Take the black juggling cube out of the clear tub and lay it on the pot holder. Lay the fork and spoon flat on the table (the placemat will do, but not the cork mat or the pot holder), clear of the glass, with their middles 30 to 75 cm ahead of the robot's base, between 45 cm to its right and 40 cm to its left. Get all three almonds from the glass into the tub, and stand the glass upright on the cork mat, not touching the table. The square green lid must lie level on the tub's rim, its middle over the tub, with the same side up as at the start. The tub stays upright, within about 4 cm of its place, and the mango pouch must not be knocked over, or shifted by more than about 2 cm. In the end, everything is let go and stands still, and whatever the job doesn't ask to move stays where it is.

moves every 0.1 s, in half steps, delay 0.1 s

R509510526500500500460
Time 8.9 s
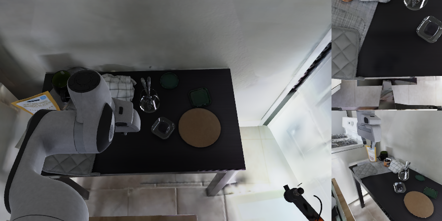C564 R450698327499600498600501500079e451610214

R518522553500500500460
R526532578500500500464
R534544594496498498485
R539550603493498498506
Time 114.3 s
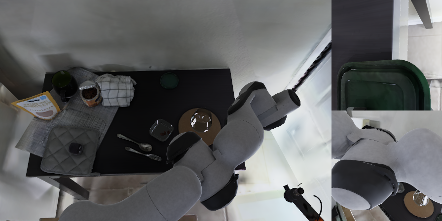C564 R574780366453588499588547505037e517682294

R495526488496500498487
R494532490496500498487
R493540488496500498487
R493540488496500498494
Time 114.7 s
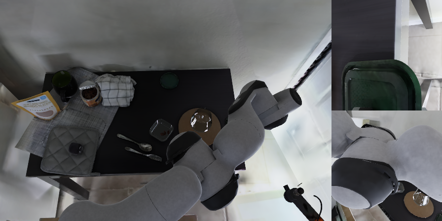C564 R574779366453588499588547505028e517681294

R493540488496500498494
R493540488496500498494
R493540488496500498504
R495532488496496498500
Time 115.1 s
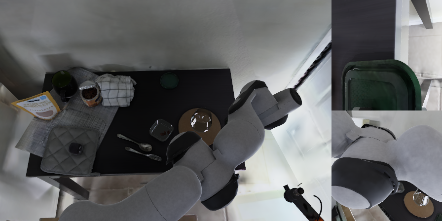C564 R574778366453588499588547505028e517681294

R501524489495492497500
R503518487495492497500
R504514489496492495500
R507506489496494495500
R507498489496494495504
R504486489496494495500
R504474489496494495500
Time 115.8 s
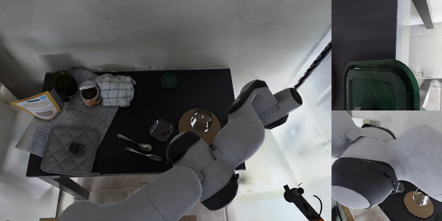C564 R574778366453588498588547505026e517681294

R495466488496494495504
R488460486495494497504
R477456485495496497504
R470452483495496497504
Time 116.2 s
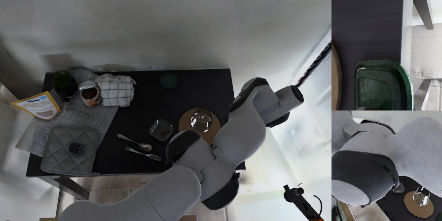C564 R574774366453588498588547506019e517677294

R460452484496496495504
R452452483496498495504
R450440484497498497504
R453430484496500498504
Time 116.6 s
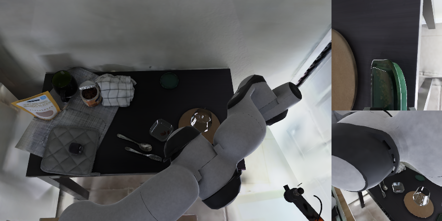C564 R570769365454589497588546507010e516669293

R464440485496500498504
R477454488496502498504
R482470491
R486480493
